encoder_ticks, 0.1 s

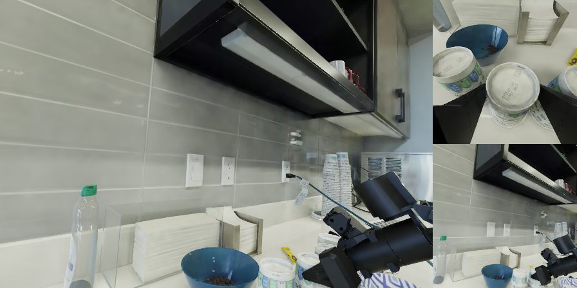R joints 4 96 70 -9 0 0, 491 36 97, 82 6 -57, 7 -100 -1, 67. Camera 305 479 298, 75 -66 8, -66 -75 6
2097,3139,2848,1946,2050,2051,67

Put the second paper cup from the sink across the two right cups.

2097,3142,2851,1946,2050,2052,63
